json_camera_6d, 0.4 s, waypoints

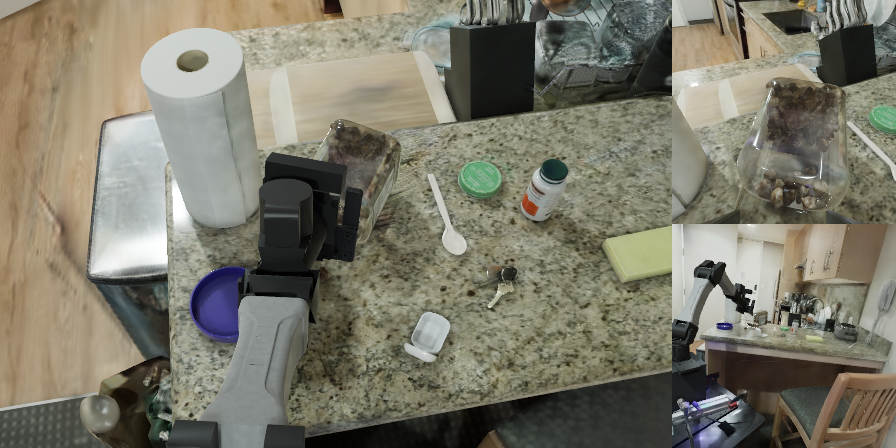R -23 -3 858, 22 -50 84, 97 19 -14, 74. Camera 817, 1 -56 -83
{"arm": {"position": [-0.023, -0.003, 0.858], "rotation": [0.089, -0.847, -0.524, 0.972, 0.188, -0.139], "gripper": 0.074}}

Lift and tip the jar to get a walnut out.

{"arm": {"position": [-0.019, 0.007, 0.868], "rotation": [0.107, -0.902, -0.418, 0.970, 0.188, -0.157], "gripper": 0.074}}
